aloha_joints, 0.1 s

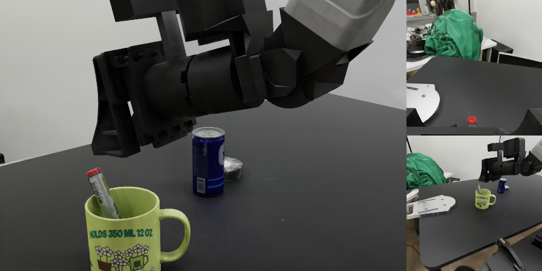R joints 14 110 49 44 1 0, 487 123 170, 93 22 -29, 23 -97 1, 47. Camera 30 376 355, 73 -60 -33, -64 -77 0
[0.253, 1.925, 0.856, 0.771, 0.018, -0.001, 0.64]

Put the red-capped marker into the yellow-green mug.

[0.255, 1.774, 0.758, 0.717, 0.021, -0.003, 0.64]
